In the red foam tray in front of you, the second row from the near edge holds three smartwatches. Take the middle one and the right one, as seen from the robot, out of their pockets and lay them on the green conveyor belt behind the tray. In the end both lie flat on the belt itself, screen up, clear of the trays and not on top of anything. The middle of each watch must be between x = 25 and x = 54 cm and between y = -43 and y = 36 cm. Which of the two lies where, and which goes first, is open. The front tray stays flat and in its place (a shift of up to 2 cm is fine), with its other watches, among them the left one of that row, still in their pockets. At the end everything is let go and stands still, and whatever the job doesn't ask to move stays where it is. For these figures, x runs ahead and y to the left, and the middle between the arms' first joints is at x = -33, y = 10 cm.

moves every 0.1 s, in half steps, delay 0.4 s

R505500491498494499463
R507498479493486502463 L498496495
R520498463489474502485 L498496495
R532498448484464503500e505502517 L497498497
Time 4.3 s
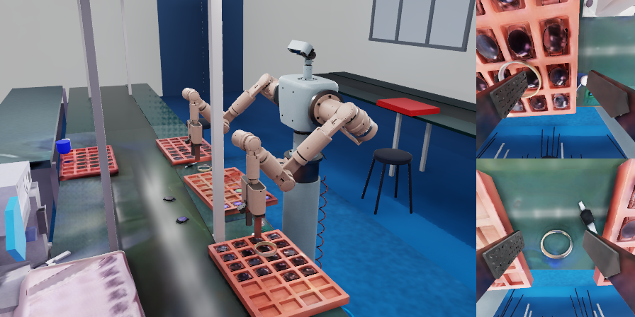C520 R442691787500600499468501595072e479657821 L514693593502600500469501595082e546659629

R541496432480452501500e503502520
R547496428478444503500
R553496417475440504500
R559496413473436503500
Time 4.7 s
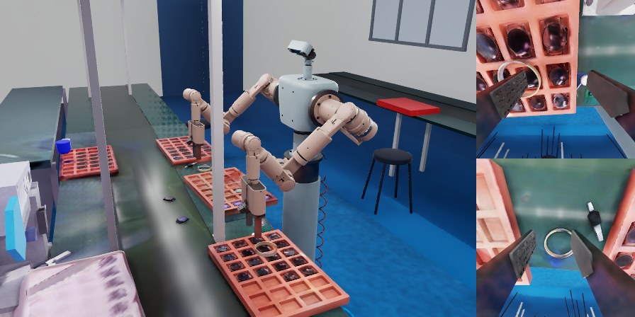C520 R446691781500600493454507588047e480658821 L514693593502600500469501595082e546659629

R562496410472436501500e503502503
R562496412474436501500e501498504
R559496417473436503500
R560494415473436503500
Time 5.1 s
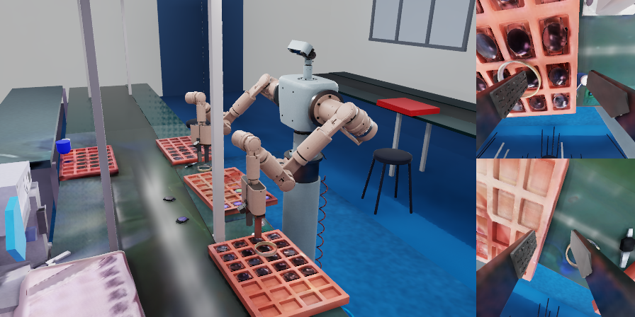C520 R457691766505597478421518559047e481660822 L514693593502600500469501595082e546659629

R563492412474436501500
R563492412472436501500
R563494412472436501500
R565496415474438501500
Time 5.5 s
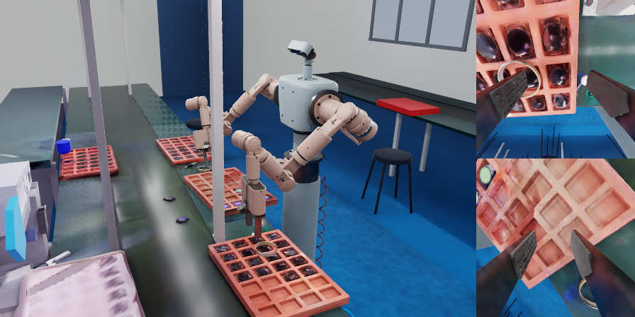C520 R471691747520592465403523506047e483661819 L514693593502600500469501595082e546659629

R565498415474438501500
R565502415472436501500
R564508417475440499500
R561510420477444500500
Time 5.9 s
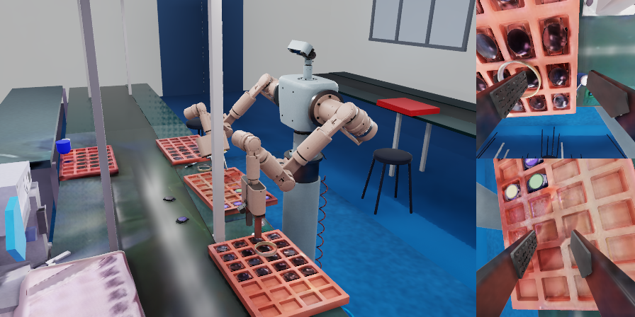C520 R482692733535586463409520463047e483661811 L514693593502600500469501595082e546659629

R553510430478452501500
R547510440481460500500
R533508456487472500500
R524506468491482501500
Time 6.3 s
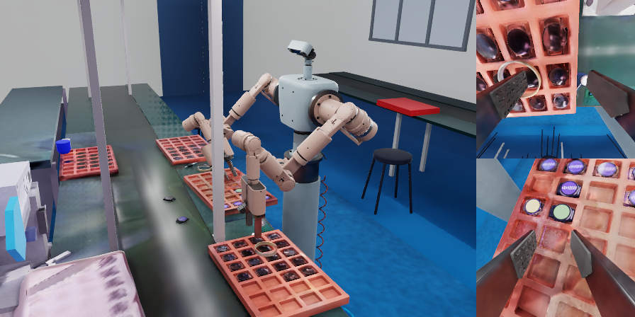C520 R496695716552579468439509421047e485659798 L514693593502600500469501595082e546659629

R513502481494492500500
R506500489
R501498492
R501496492
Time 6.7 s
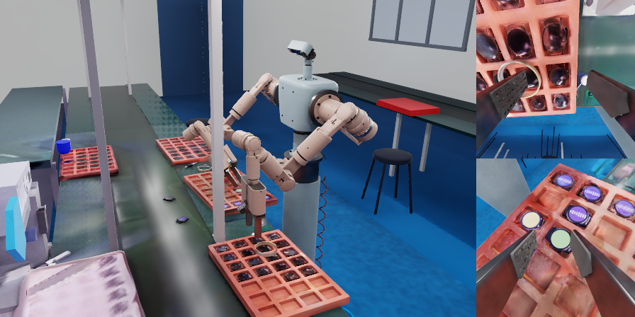C520 R502698709557577473454503411047e486657790 L514693593502600500469501595082e546659629

R501494492
R502494494
R502494494
R499496496
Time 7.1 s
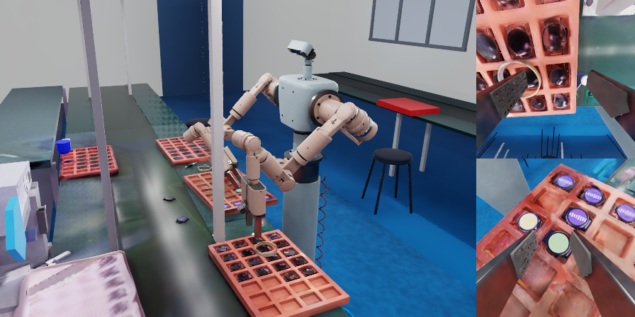C520 R502698708557577473454503411047e486657789 L514693593502600500469501595082e546659629

R501496496
hold
hold
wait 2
R501506496
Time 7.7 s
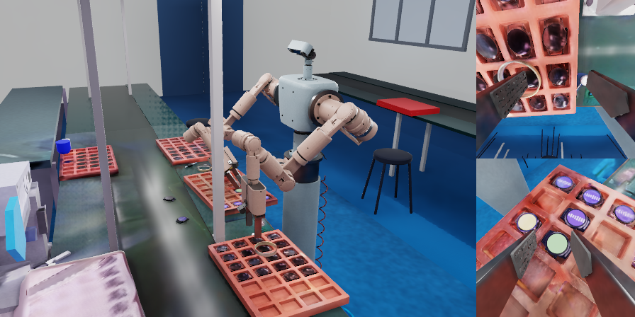C520 R502698708557577472454502411046e486657789 L514693593502600500469501595082e546659629

R503512491
R505514491
R506514494
R503514497
R503512499
R503508499
hold
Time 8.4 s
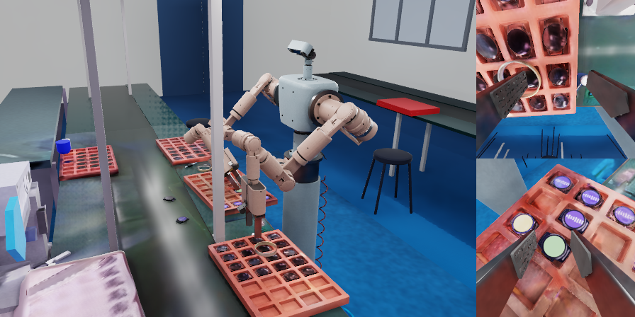C520 R503700706557577472454501411047e487658788 L514693593502600500469501595082e546659629

hold
hold
hold
R497502501
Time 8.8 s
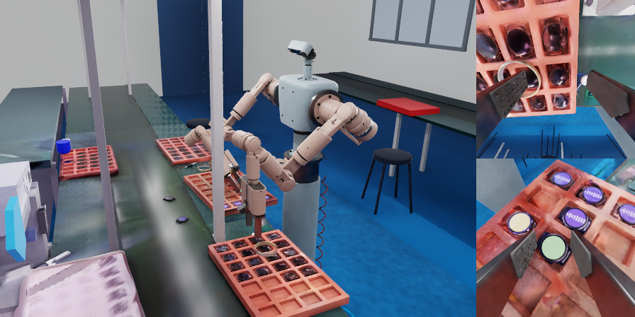C520 R503702706557577472454501411047e487658788 L514693593502600500469501595082e546659629

R497504503
R497504503
R499506502
R500506500
R500506500
R500504500500500500483
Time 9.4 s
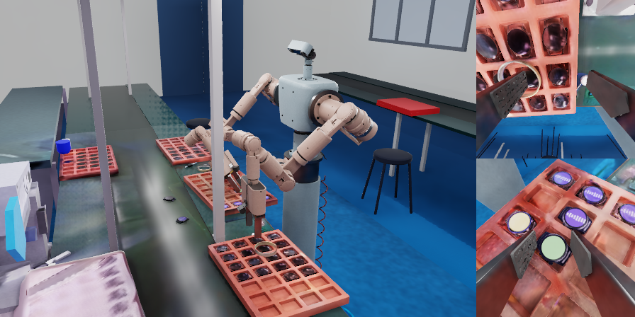C520 R503702706558577472455501411046e487658788 L514693593502600500469501595082e546659629

R500502500500500500483
R500502500502500501488
R500502500502500501488
R499502502500500500488
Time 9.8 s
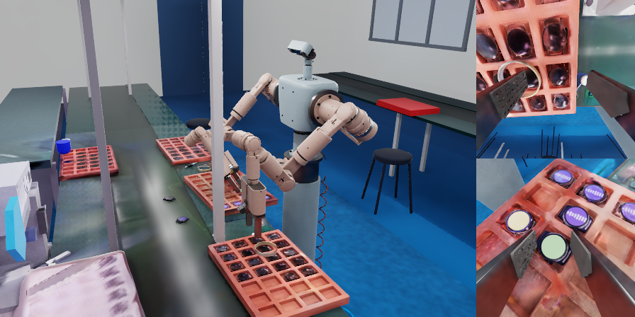C520 R503703706558576471455501411042e488658788 L514693593502600500469501595082e546659629

R499496502
R498490499
R498480499
R500470500
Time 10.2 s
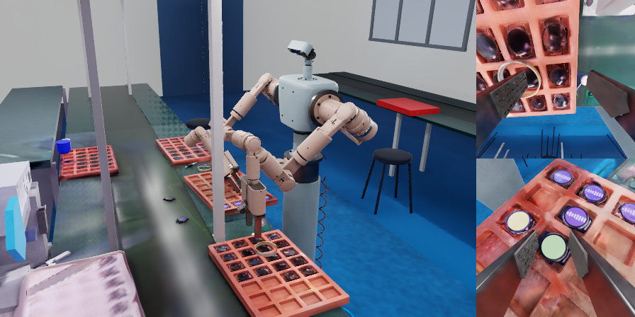C520 R503702706558577472455501411042e487658788 L514693593502600500469501595082e546659629

R498466499
R500466500
R500480500
R500492500
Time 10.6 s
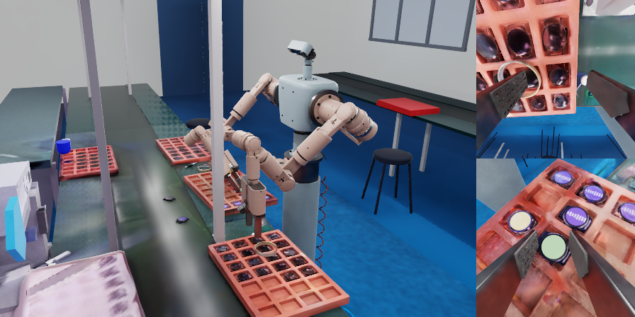C520 R503700706558577472454502411042e487657788 L514693593502600500469501595082e546659629

hold
hold
R478498490500510500490
R457496483500520500490
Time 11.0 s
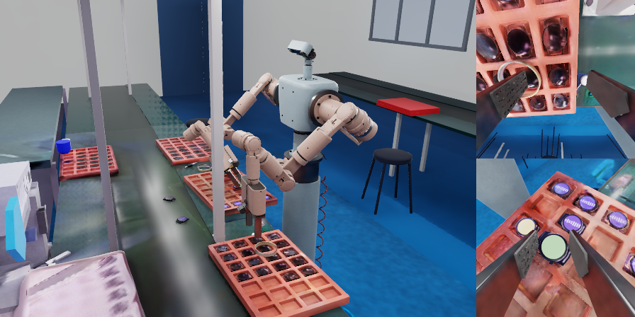C520 R503696706557577472455501411042e486656787 L514693593502600500469501595082e546659629

R419490466500536500490
R388488456500548500490
R370490449499554502490
R367494446499558502490
R365504445499560502490
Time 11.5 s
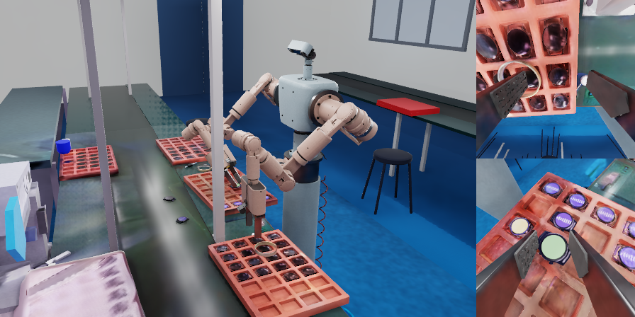C520 R495694702553577464442502418042e485655787 L514693593502600500469501595082e546659629

R366514448500558500490
R366526448500558500490
R367530446499556502490
R385534454499550502490
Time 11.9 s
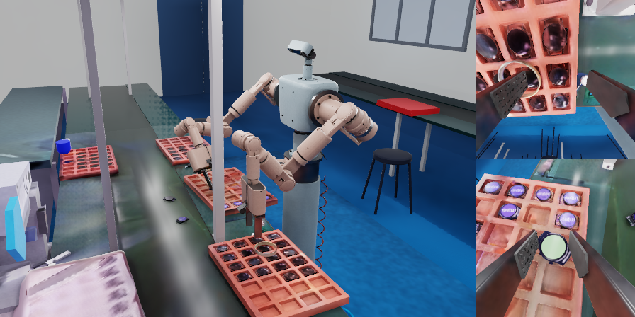C520 R467694691533577445414501450042e482652786 L514693593502600500469501595082e546659629

R402534460500542500490
R443534475500524500490
R475526487500510500490
R493520495
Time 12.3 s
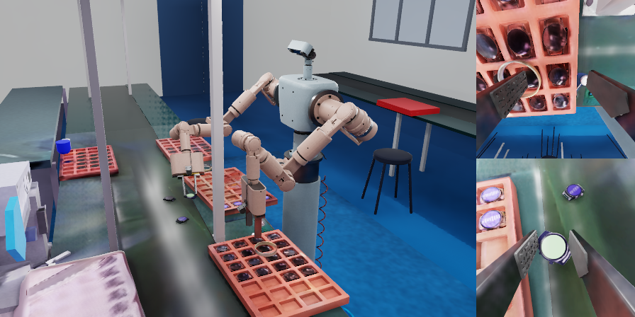C520 R437701680505577437400500492042e482649782 L514693593502600500469501595082e546659629

R499514497
R501508498
R500504500
hold
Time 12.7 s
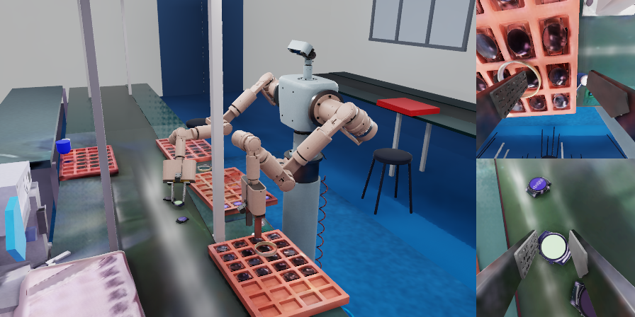C520 R432707678501578437400501500042e482647778 L514693593502600500469501595082e546659629

hold
hold
hold
R500500500500500500516
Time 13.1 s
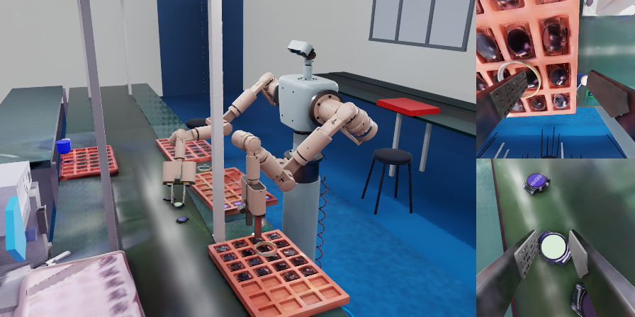C520 R431707677500578437400501500042e482647778 L514693593502600500469501595082e546659629

R500500500500500500516
R500500500500500500508
hold
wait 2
R500492500
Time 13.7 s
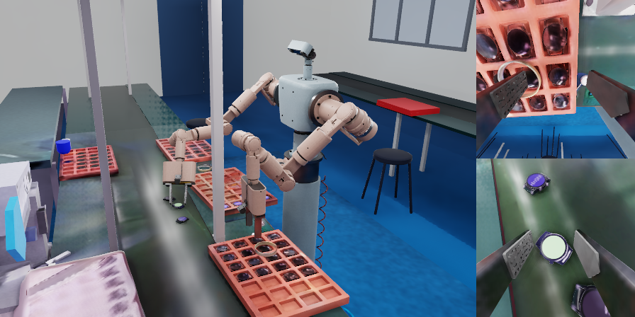C520 R431707677500578437400501500057e482647778 L514693593502600500469501595082e546659629

R500486500
R510472501500496500500
R524460504500492500500
R560452511499476502500
R591452518499462502500
R616464527500452500500
R626474528501448498500
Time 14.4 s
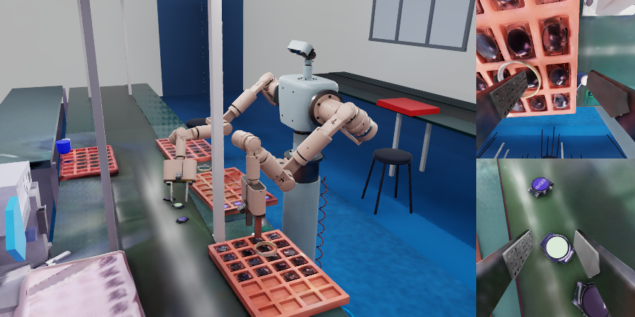C520 R436701678504578437400500495057e482647779 L514693593502600500469501595082e546659629

R630488530501448498490
R632496528500446500490
R634502529500446500495
R634500529501446498500
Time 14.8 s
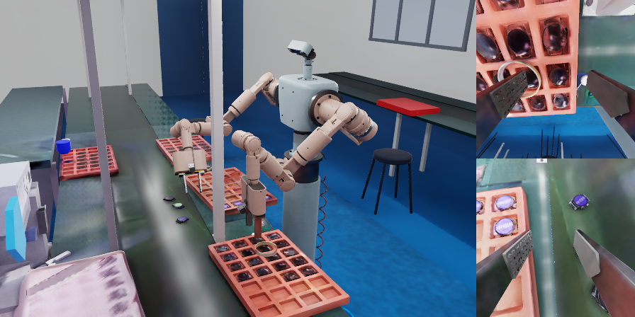C520 R456694682522577441406501465057e482649782 L514693593502600500469501595082e546659629

R632506528501448498500
R629510525500450500500
R608518520500458500500
R586520514500468500500
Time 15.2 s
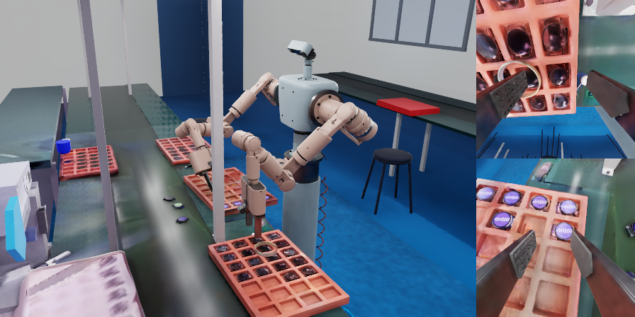C520 R483693688544577454427501432047e485651781 L514693593502600500469501595082e546659629

R549522507503484499500
R522522499
R507516498
R504512499
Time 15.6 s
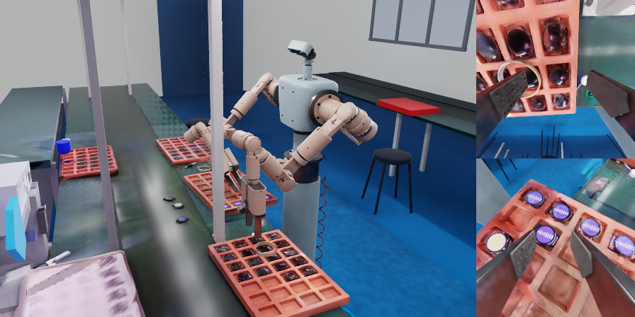C520 R505697693555577469451501413047e489653778 L514693593502600500469501595082e546659629

R503506499
hold
hold
hold
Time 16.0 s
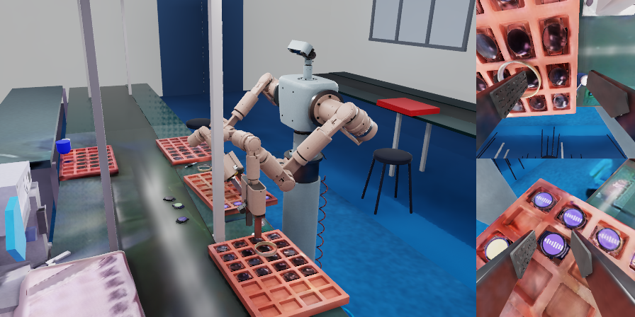C520 R509699693557577471453502412047e491654777 L514693593502600500469501595082e546659629

R504506499
R508512501
R506514500
R503512499
R503506499
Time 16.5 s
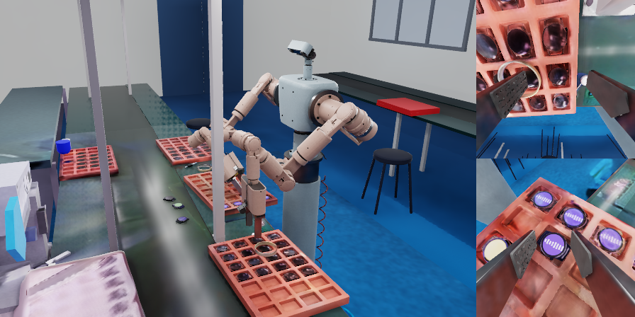C520 R509700692557577471453502412047e491655777 L514693593502600500469501595082e546659629

hold
hold
hold
R498504499
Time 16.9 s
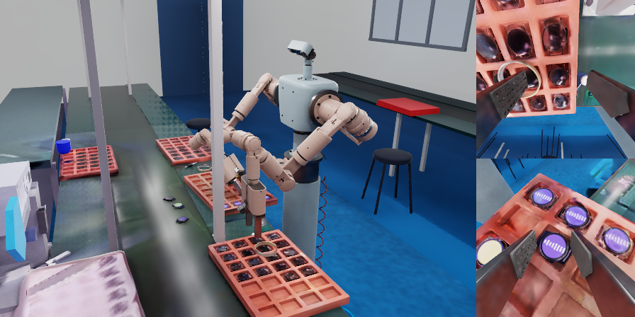C520 R510702692557577471453502412047e492656777 L514693593502600500469501595082e546659629

R498508499
R500504500500500500482
R498502499499500502482
R499502502500500500488
R499502502500500500488
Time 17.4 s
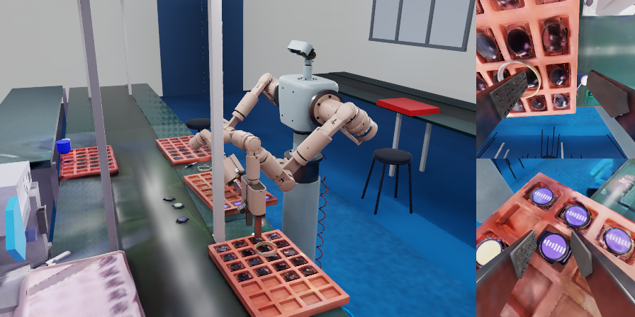C520 R510703692557577471453502412047e492656777 L514693593502600500469501595082e546659629

R500502500500500500488
R500496500
R498490499
R498478499
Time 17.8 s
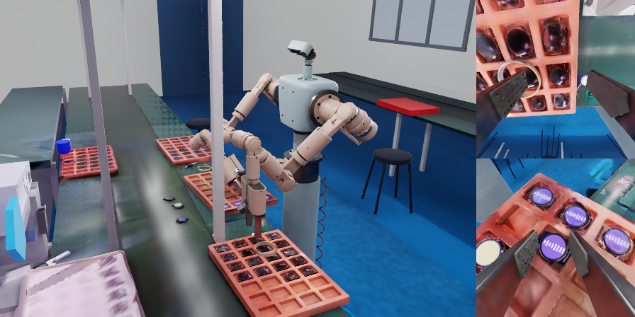C520 R510702692557577471453501412042e492655777 L514693593502600500469501595082e546659629

R498470499
R498466499
R500466500
R500478500e486488503
R500492500e490492505
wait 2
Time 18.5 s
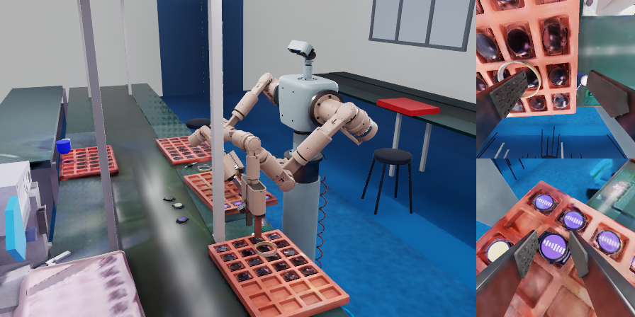C520 R510696692557577471454502411042e490654776 L514693593502600500469501595082e546659629

hold
R482498504500504500490
R465496509500508500490
R432490518500520500490
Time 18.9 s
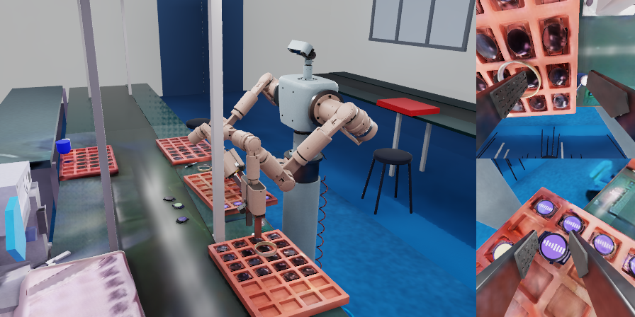C520 R510695692557577471454501411042e489653777 L514693593502600500469501595082e546659629

R406488526500528500490
R382490534500534500490
R370494536500536500490
R363498538499538502490
R363498538500538500490
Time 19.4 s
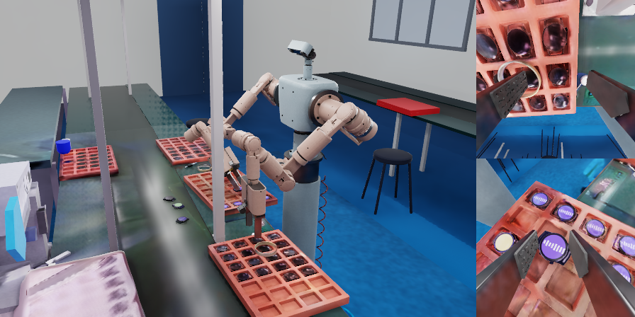C520 R498694696553577465443502418042e485653782 L514693593502600500469501595082e546659629

R362502540500538500490
R363502538500538500490
R363510538500538500490
R363518538500538500490
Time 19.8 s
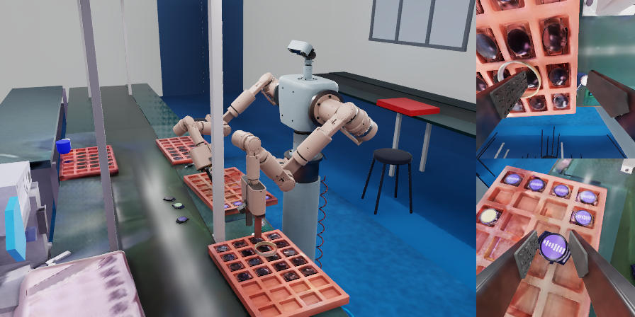C520 R471693703542577452423501436042e479651793 L514693593502600500469501595082e546659629

R369526540500538500490
R372532537500536500490
R393536532500530500490
R415534525500524500490
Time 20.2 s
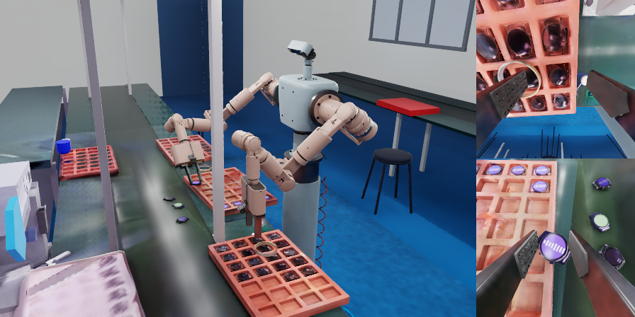C520 R443695710527577442409501459042e474647799 L514693593502600500469501595082e546659629

R452532515500514500490
R479528505500508500490
R493522502
R500516500
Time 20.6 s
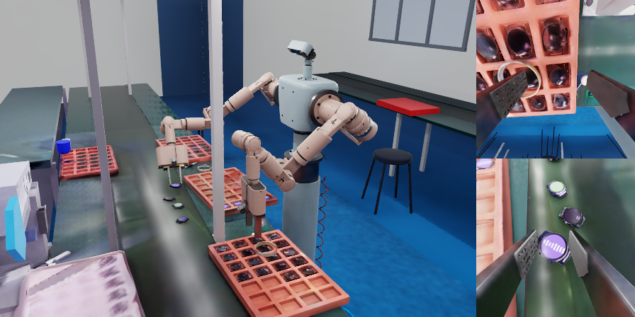C520 R420703717513577437402501481042e471644801 L514693593502600500469501595082e546659629

R500508500
R500506500
hold
hold
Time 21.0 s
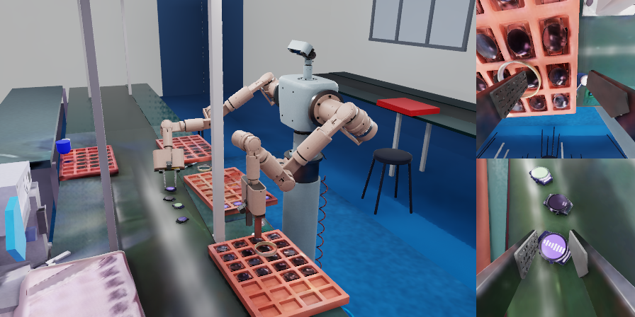C520 R417706717511577437401501484042e471643801 L514693593502600500469501595082e546659629

hold
hold
R500500500500498500516
R501500498500498500516
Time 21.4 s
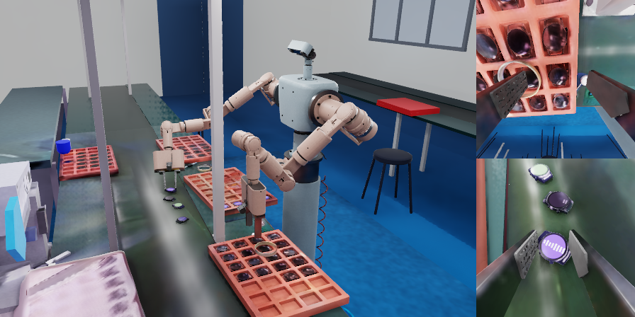C520 R417707717511577437401501484042e471643801 L514693593502600500469501595082e546659629

R501500498500500500508
hold
hold
hold
R500488500
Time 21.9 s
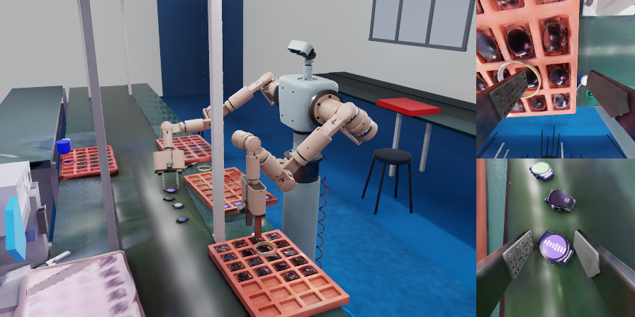C520 R418707717512577437401501483057e471643800 L514693593502600500469501595082e546659629

R500476500
R499456510
R497438520
R493434531
R491436537
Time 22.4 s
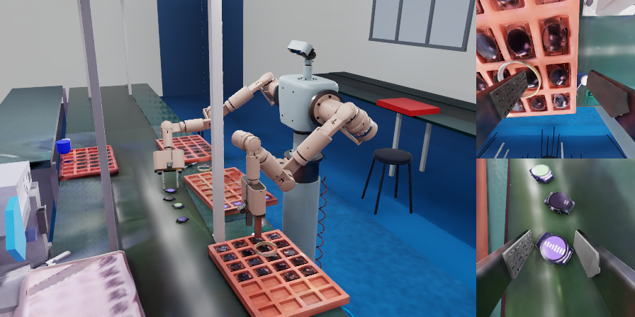C520 R418705717512577437401501483057e471643801 L514693593502600500469501595082e546659629

R491454531
R494470521
R499488510
R499496504
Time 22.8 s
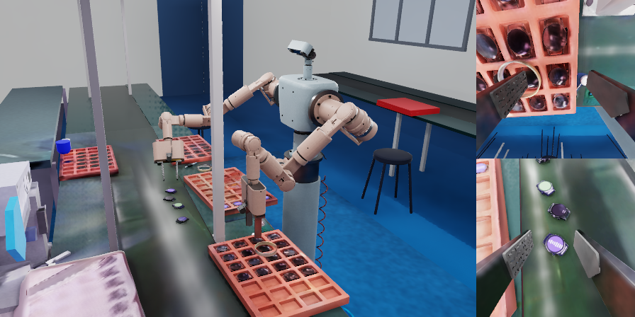C520 R417693722512577437401501483057e469641805 L514693593502600500469501595082e546659629

hold
hold
hold
hold
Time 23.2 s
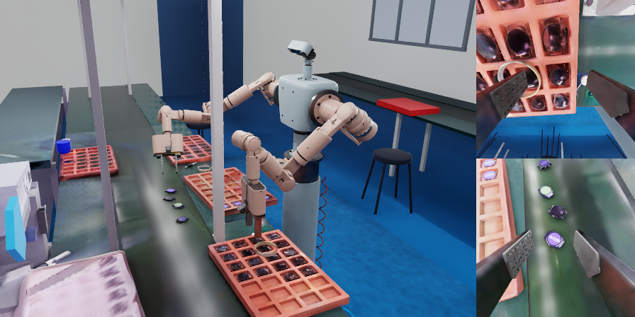C520 R416689725511577437401500483057e468640808 L514693593502600500469501595082e546659629

hold
hold
hold
hold
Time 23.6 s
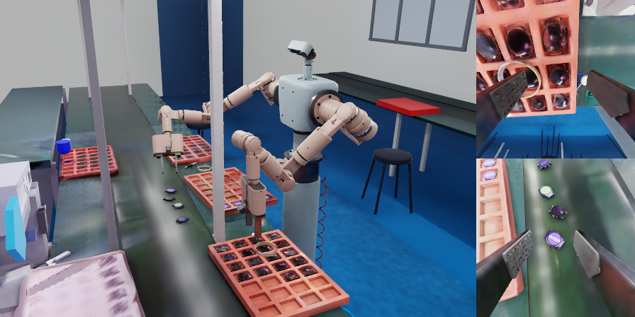C520 R416689725511577437401500483057e468640808 L514693593502600500469501595082e546659629

hold
hold
hold
hold
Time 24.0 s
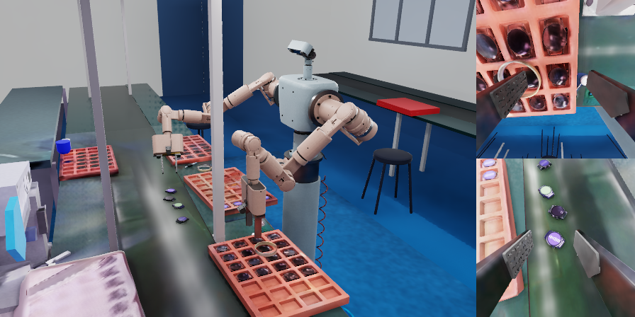C520 R416689725511577437401500483057e468640808 L514693593502600500469501595082e546659629

done
